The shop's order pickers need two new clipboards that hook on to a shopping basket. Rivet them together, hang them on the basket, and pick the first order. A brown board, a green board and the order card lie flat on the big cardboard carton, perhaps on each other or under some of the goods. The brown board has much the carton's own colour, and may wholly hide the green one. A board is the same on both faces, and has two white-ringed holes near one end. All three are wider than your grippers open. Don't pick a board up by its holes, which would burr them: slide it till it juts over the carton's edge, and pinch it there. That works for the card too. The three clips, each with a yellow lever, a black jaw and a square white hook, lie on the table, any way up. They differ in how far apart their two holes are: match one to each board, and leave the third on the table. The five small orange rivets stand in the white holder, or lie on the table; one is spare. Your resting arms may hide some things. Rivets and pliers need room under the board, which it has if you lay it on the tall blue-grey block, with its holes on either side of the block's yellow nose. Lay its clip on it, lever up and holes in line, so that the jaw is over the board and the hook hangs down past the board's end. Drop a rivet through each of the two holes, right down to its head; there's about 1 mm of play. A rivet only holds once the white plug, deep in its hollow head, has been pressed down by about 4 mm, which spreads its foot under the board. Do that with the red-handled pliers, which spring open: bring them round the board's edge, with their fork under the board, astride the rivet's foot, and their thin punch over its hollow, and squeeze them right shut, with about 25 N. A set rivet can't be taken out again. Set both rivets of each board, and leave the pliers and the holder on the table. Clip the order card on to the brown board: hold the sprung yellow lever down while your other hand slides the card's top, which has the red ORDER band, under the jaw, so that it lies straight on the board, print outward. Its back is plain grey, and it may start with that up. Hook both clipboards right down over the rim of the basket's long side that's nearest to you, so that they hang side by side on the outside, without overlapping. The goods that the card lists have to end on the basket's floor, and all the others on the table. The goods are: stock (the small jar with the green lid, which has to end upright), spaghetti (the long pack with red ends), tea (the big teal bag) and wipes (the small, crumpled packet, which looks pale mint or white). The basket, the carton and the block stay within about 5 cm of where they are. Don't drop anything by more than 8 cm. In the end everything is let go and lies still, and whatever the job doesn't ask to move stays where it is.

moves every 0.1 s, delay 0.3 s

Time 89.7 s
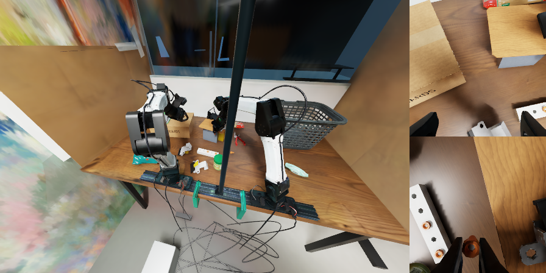C539 R519620412473594522568503574015 L467593412537571560585500448070

R522469508505513501500
R515472511508509502500
R508475513510506503500
R507478514510504503500
R509481512509504502500
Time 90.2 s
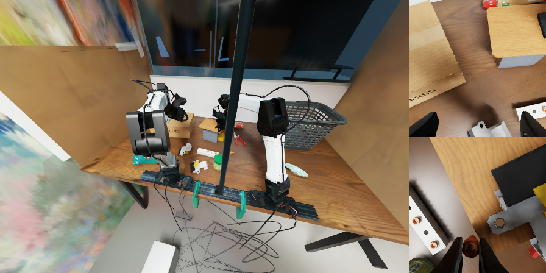C539 R527619413478595520579505562015 L467593412537571560585500448070

R510483511508504502500
R510484512509503502500
R510484514509503502500
R509483514509503502500
R508481512509503502500
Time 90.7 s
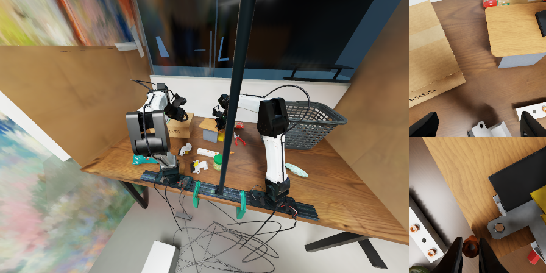C539 R526619416477594524579504561015 L467593412537571560585500448070

R508482509507502501500
R509481507506502501500
R509480507506502501500
R509480507506502501500
R509480507507502501500
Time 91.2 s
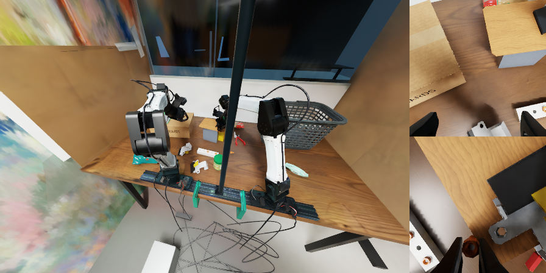C539 R526620418476593527580503560015 L467593412537571560585500448070

R507480506506502501500
R504481504506501501500
R501485502504500500500
R500492501
R499498500
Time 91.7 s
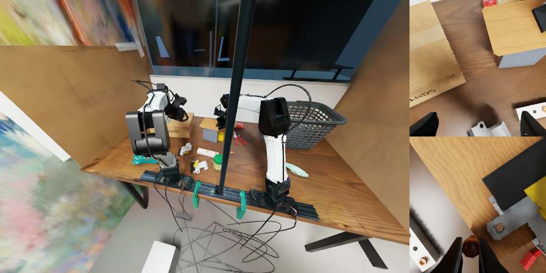C539 R528618419476592529581502559015 L467593412537571560585500448070

hold
hold
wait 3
R498499501
R498499501
R498499501
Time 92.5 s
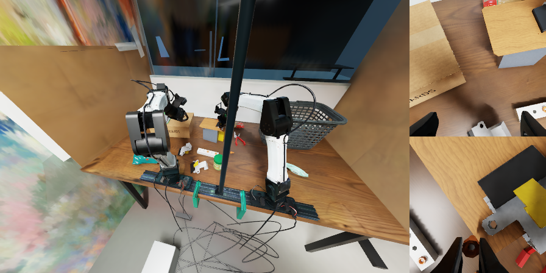C539 R529616420476592532581501559015 L467593412537571560585500448070

hold
hold
hold
R500502500
R500502500
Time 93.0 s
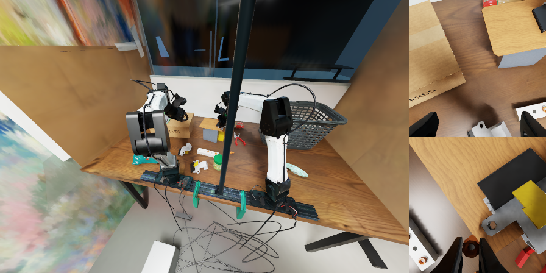C539 R529615420476591532581500559015 L467593412537571560585500448070

R500502500
R502505504501501499500
R503507506502502498500
R504509508502502497500
R504511506501502497500
R505511507501502496500
R505511508501503496500
R506511509502503496500
R505509509502503497500
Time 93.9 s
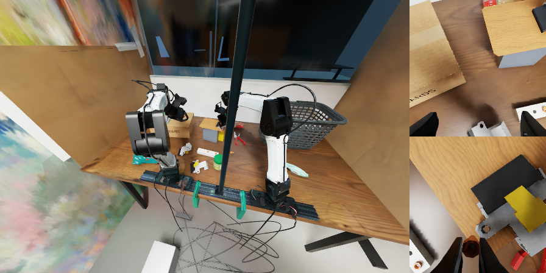C539 R529614422478591536581497558015 L467593412537571560585500448070

R504508506501502497500
R503509503
R502509503
R501509503
R500509502
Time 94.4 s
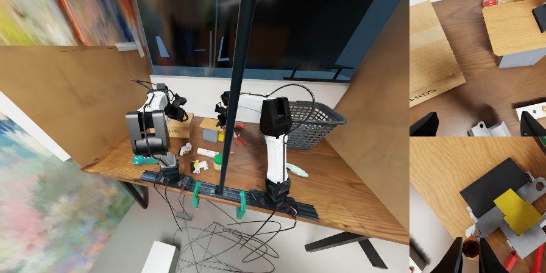C539 R531615424481590539582493556015 L467593412537571560585500448070

R500507502
R501504501
R501502500
hold
R500502499
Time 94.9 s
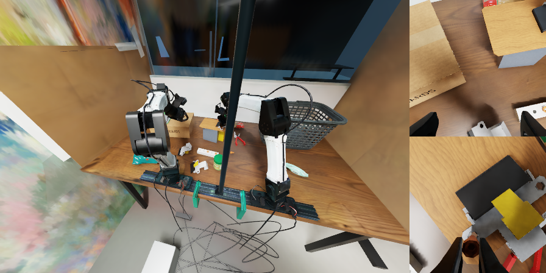C539 R531617425483591539583492556015 L467593412537571560585500448070

R500502499
R500502499
R500502499
R500502499
R500502499
R500502499
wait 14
R501501499
hold
R500502499
R500502500499500500500
hold
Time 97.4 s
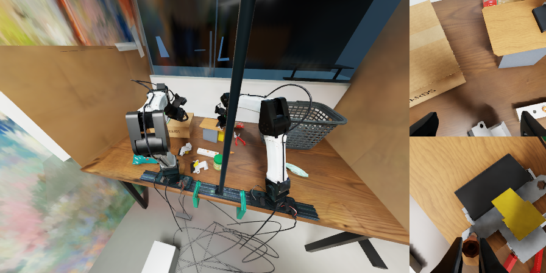C539 R531618425483591538583492555015 L467593412537571560585500448070

R500502500
hold
R499502500
hold
hold
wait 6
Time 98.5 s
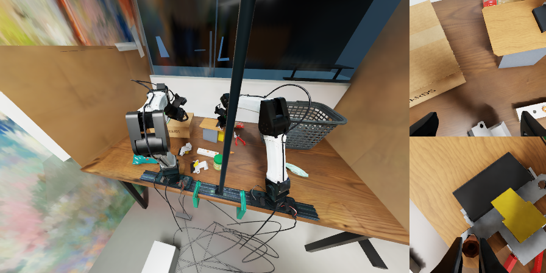C539 R531619425484591538583492555015 L467593412537571560585500448070

hold
R499498499
R499498499
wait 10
R500497500
R500496500
R499496500
R499496501
R500496502
R500496502
R500496502
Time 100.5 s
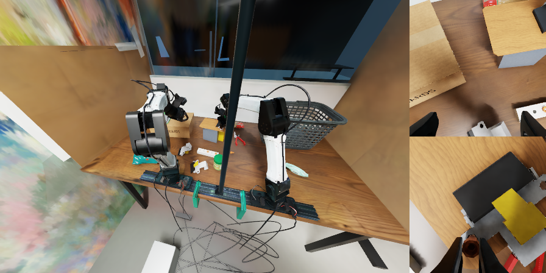C539 R531619425483591537583492555015 L467593412537571560585500448070

R500497502
R500497502
R500497502
R501497502
R501498502
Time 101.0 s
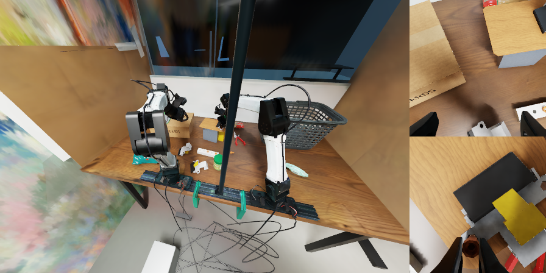C539 R531619424483591537583493556015 L467593412537571560585500448070

R500497502
R500497502
R501498502
R501498502
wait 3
R501499502502500500500
R501499502
hold
R502501500501500499500
R502501500
R503501500
R503501499
R502502498
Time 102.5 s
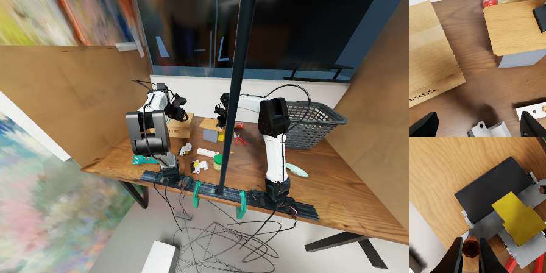C539 R531618425483591538583492555015 L467593412537571560585500448070

R502502498
R503502498
R503501499
R502500499
hold
hold
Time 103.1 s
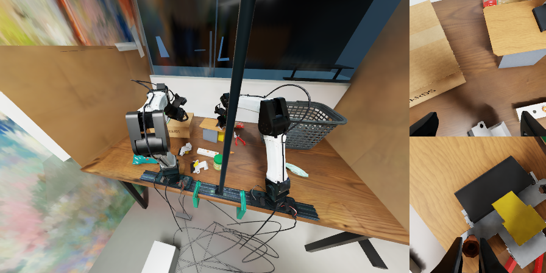C539 R531618425483591539583492555015 L467593412537571560585500448070

R501497499
R501494499501500500500
R500495498
R499497497499500500500
R499501498
R498503499
R497503500
R497504500
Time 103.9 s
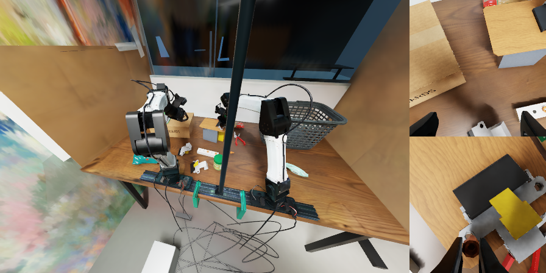C539 R532617425484591539583491555015 L467593412537571560585500448070

R497504500
R498504500
R498504500
R497504500
R497504500
R498504500
R499503500
R499504500
R499504500
R499504500
R500504500
R500503500
R500504500
R499503500
R499503500
R500503500
R500502500
R501502500
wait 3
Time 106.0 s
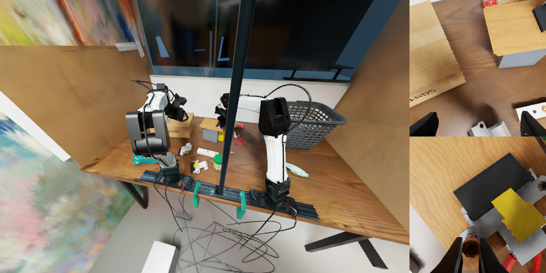C539 R531618425484591539583491555015 L467593412537571560585500448070

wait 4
R500498499
R500498498
R500498498499500500500
R500498498
R499498499
R499497499
R500497500
R500497500
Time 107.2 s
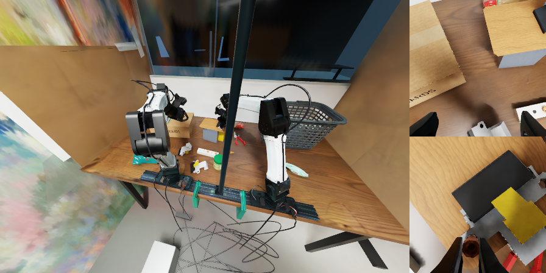C539 R532619424484591538583492555015 L467593412537571560585500448070

R500497500
R500497500
R500497500
R500497500
R500497500
R500497500
R500497500
R500497500
R500497500
R499497500
R500497500
R500497500
R500497500
R500497500
R500497500
R500498500
R500498501
R500498501
R499498501
R499498501
R499498501
R500498501
R500498501
R499495501
R499492500501499501500
R499492501
R498494501
R498498502
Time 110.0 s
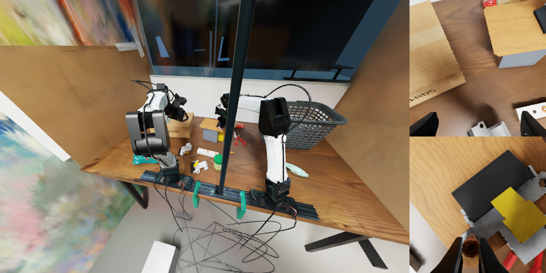C539 R532619424484592537583492555015 L467593412537571560585500448070

R498502502
R498505502499499501500
R498508501
R497508501
R497510501498499500500
R497511501
R498511501
R498511501
R498511501
R498511501
R498511501
R498511501
R498511501
R499510501
R499506500
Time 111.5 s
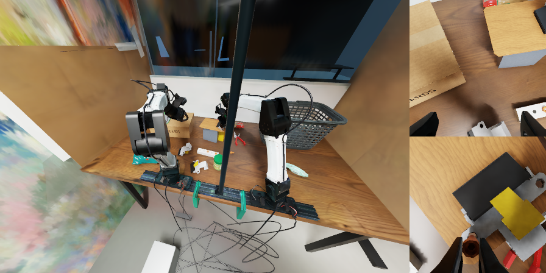C539 R532618424484591537583492555015 L467593412537571560585500448070

R500503500
R500501500
hold
hold
R499500499500500500514
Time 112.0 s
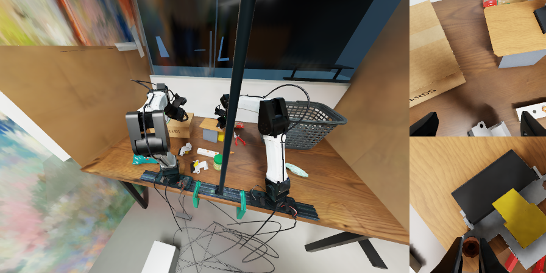C539 R531620424484592536583493555015 L467593412537571560585500448070

R500500500500500500505
hold
R501500500500500500495
hold
hold
hold
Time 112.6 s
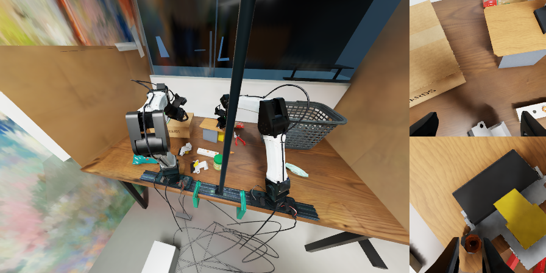C539 R531620424484592536583493556020 L467593412537571560585500448070

R500491500502500500500
R500483500504500501500
R500473498505500502500
R500464497506500502500
R499451493506500502500
R497440491507500502500
R499451489505495498509
R502467486502489493509
R506484485499484488505
R508492485498481486500
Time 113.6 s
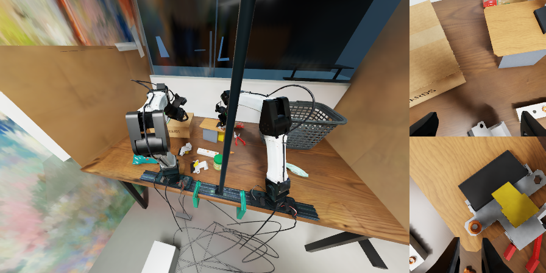C539 R532612421484592535582493556021 L467593412537571560585500448070

R508499487498480485500
R509507487497480484500
R510513487496479483500
R511515487495479482500
R512518485495479482500
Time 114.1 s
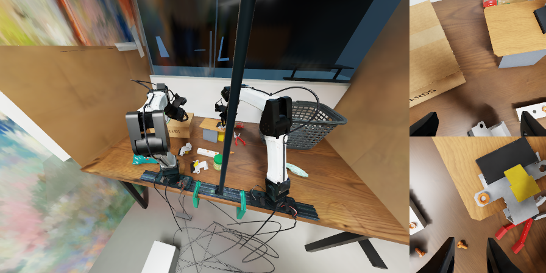C539 R534608414489596526569488571028 L467593412537571560585500448070

R512520485494479481500
R513524482493479481500
R515528481492479480500
R516531480491480480500
R517531480491480480500
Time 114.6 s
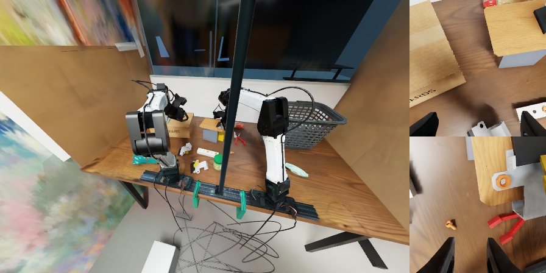C539 R537614409502598519546482587028 L467593412537571560585500448070

R517532480491480480500
R516533481492479480500
R515536482493479480500
R516537482492479480500
R514526487494485484500
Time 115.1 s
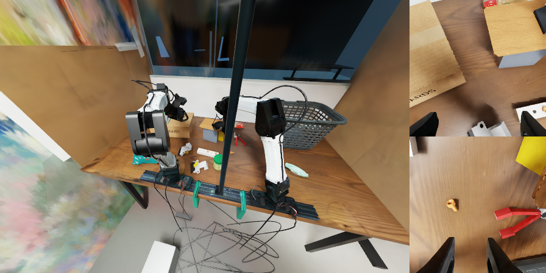C539 R542625401519598510520486597028 L467593412537571560585500448070

R513523489495487486500
R512522491497488488500
R511524489496488488500
R511522489495490488500
R509518492497493491500
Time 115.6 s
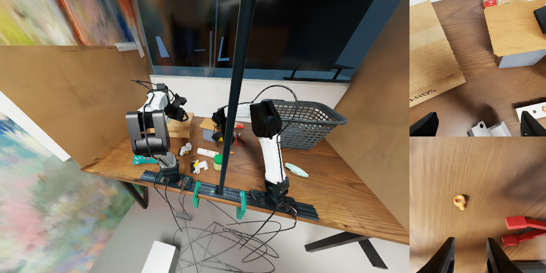C539 R545636396533594508498492600028 L467593412537571560585500448070

R508515494498495493500
R507513495499497495500
R506512495499497495500
R506512494499497495500
R506512494498498495500
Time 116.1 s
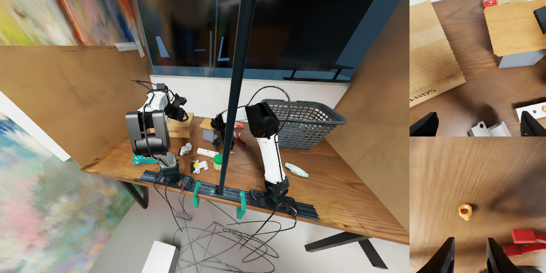C539 R546644395539592509489495599028 L467593412537571560585500448070

R506512494498498495500
R505509494499498495500
R505506494499498496500
R505504495499498496500
R505503495499498496500
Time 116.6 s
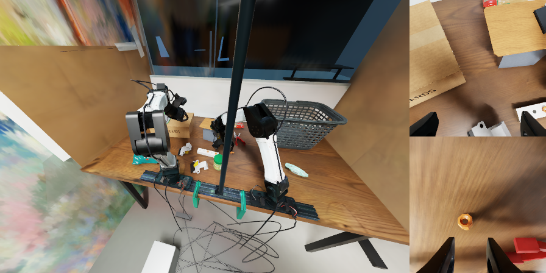C539 R547647395539592508488496599028 L467593412537571560585500448070

R505503495499498496500
R505503495499498496500
R504503496500499497500
R503501498
hold
hold
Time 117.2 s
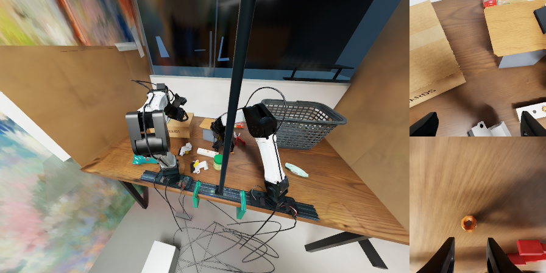C539 R547648394541591508487497599028 L467593412537571560585500448070

hold
hold
R499504499499500500500
R499508499
R500510498498500499500
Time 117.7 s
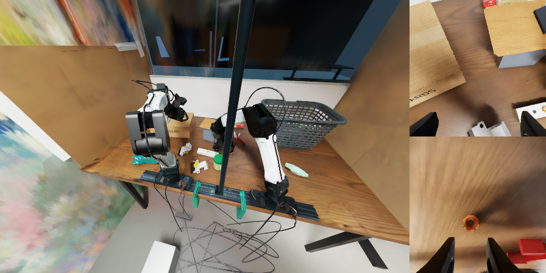C539 R548648393543590509486497599028 L467593412537571560585500448070

R500510498
R500509498
R500509499498500500500
R500507500
R499507500
R499507501
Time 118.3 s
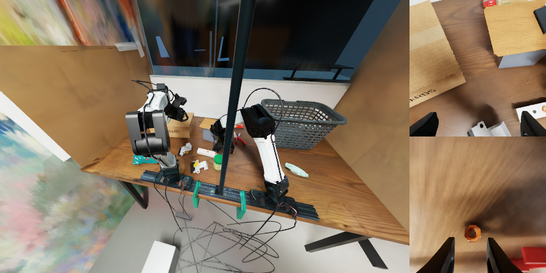C539 R548651393543590507486499599028 L467593412537571560585500448070

R499507501
R499506501
R500506500
R500505500
R500505500
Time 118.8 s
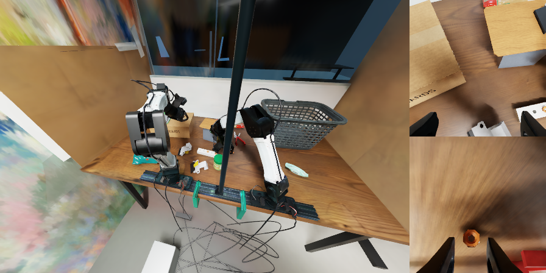C539 R548652393543590508486498599028 L467593412537571560585500448070

R500505500
R499504500
R498500501
R498500501
R498500502500501501483
R498500501500501501483
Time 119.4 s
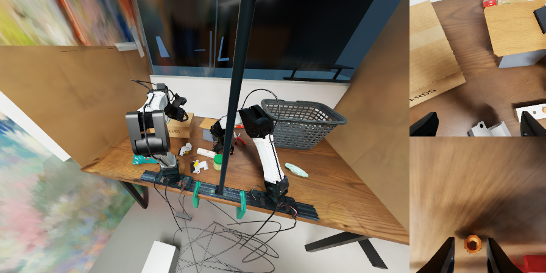C539 R548654393544590506486500599028 L467593412537571560585500448070

R499500501501501501491
R499500501
hold
hold
R500500500500500500506
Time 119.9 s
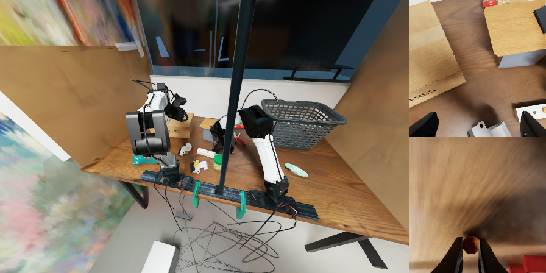C539 R548654393544590507486500599014 L467593412537571560585500448070

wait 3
R507483502503502502500
R513466504506505504500
R513458507507506512500
R512454511508507518500
R509458512506506522500
R505465512504504524500
R501467514503503525500
R497465518504502526500
R493461524506501527500
